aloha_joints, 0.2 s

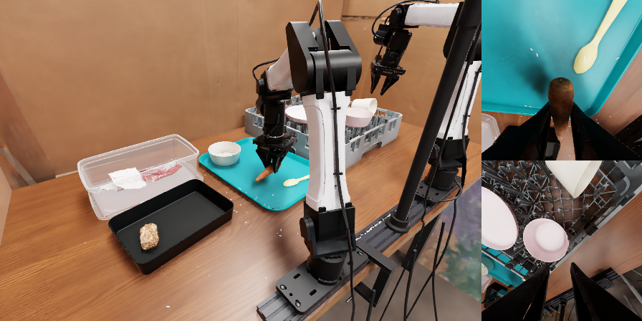R joints -26 99 101 -88 -7 23, 308 -375 229, 13 6 -99, -73 -67 -14, 28. L joints -23 109 78 -62 -1 48, 309 122 76, -5 3 -100, -95 -31 4, 27. Camera -173 564 475, 72 -49 -50, -57 -82 -1
[-0.404, 1.896, 1.360, -1.086, -0.012, 0.841, 0.29, -0.447, 1.731, 1.764, -1.535, -0.128, 0.399, 0.30]

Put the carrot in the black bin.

[-0.405, 1.865, 1.385, -1.086, -0.011, 0.841, 0.00, -0.452, 1.756, 1.784, -1.543, -0.124, 0.393, 0.30]
